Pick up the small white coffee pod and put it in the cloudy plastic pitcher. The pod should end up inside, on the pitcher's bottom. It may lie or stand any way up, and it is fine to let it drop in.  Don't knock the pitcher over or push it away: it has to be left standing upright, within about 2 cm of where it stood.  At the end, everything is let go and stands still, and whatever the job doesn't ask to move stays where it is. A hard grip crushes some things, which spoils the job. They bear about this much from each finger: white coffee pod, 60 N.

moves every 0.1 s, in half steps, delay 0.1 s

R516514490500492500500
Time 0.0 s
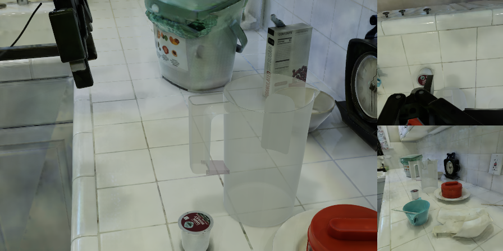C530 R465566393515599502487500599088e352483334

R532528481501482498500
R552544469503472495500
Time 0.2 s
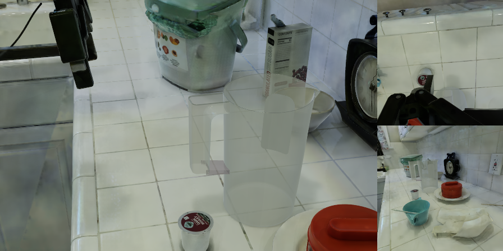C530 R466567393515599502485500599088e352483334

R565558457503466495500
R559554459501468496500
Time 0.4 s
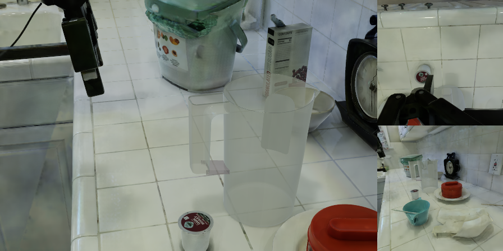C530 R469569391515599504479499598088e354482334

R560556461501466496500
R562556462500464494500
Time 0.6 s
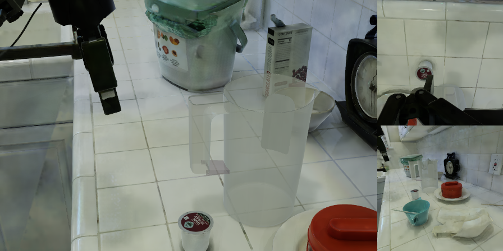C530 R474574388516599506471499596088e358480334

R556550468500468494500
R557554466500466494500
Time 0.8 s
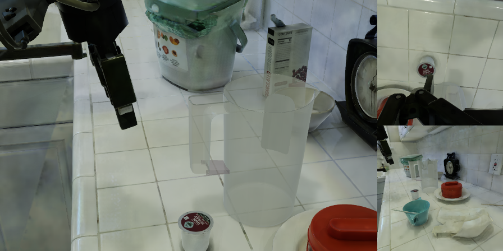C530 R478577385516598508464499593088e362479335

R560558467502464493500
R552552471502466493500
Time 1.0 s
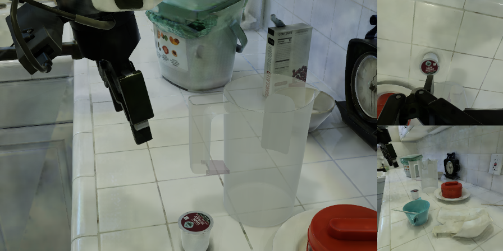C530 R482581383517598509457499590088e367478335

R555558473503466495500
R557562474503464495500
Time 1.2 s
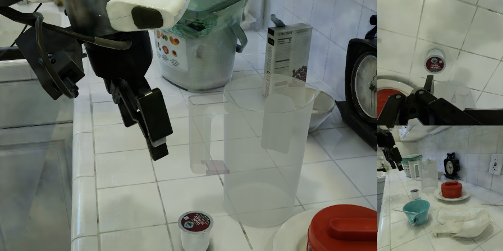C530 R486585380517598511449499586088e371477335

R551554482503468495500
R552554486503468495500
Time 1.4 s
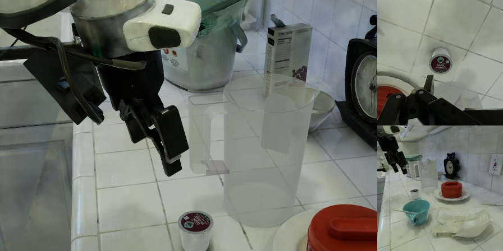C530 R490590377517598513442500582088e376476336

R549550491505470495500
R548544495505472495500
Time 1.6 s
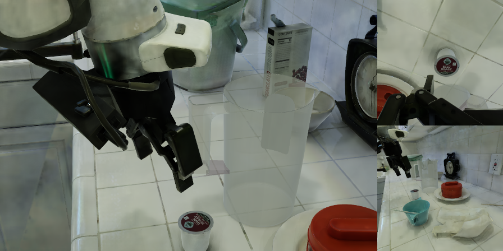C530 R493594375517598514436500577088e382476336

R544538494503478497500
R535526499503484497500
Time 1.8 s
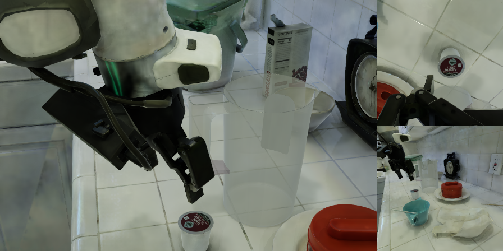C530 R495598374517597516432500573088e386476337

R530522502503486497500
R524518506503488495500
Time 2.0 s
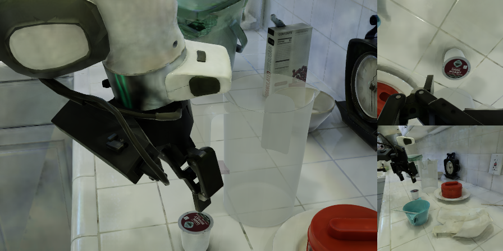C530 R497600373516597517429499570088e390476338

R522516504503490495500
R520516505503492495500
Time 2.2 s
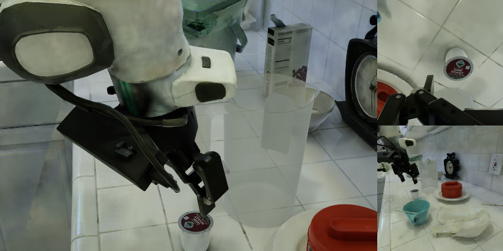C530 R498602373516597518427499568088e392476339

R519516503503492497500
R519516503501492498500
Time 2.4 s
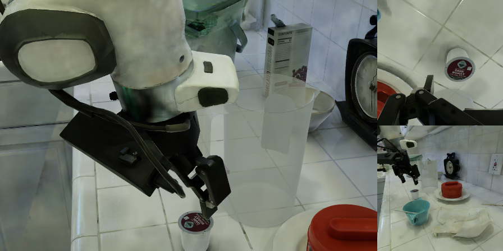C530 R499603374516597518426499567088e393476339

R519514503501494498500
R518510504501496496500
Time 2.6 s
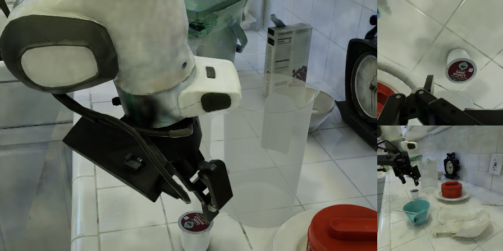C530 R499604373515597518425499566088e395476340

R516504504
R512500505
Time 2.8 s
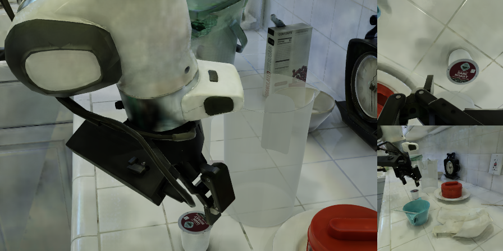C530 R500605373515597518425500566088e396476340

R511498503
R511496503
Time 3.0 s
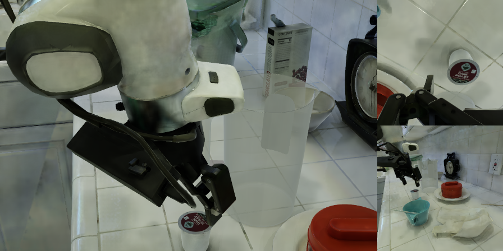C530 R500606374515597518424500566088e396477341

R511496503
R509498502
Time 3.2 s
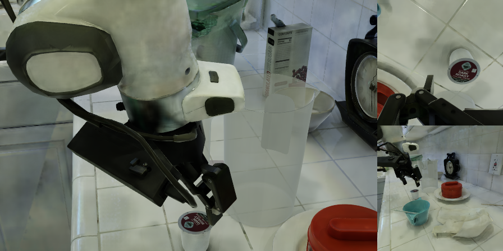C530 R500606374516597518424500565088e396477341

R505498503
R502500501
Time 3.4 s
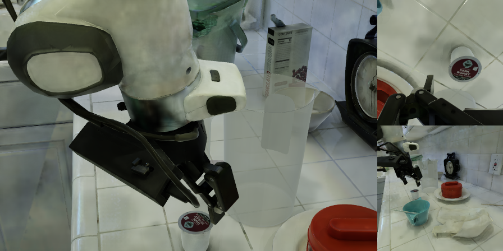C530 R501605374517597519424500565088e397477341

hold
hold
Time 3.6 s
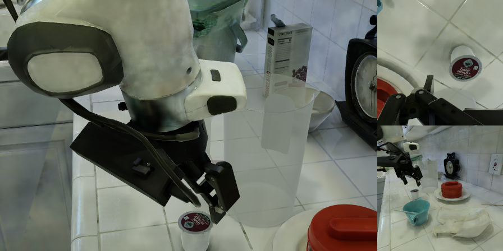C530 R501605374517597519424500565088e397477341

hold
R502530506
R503558512
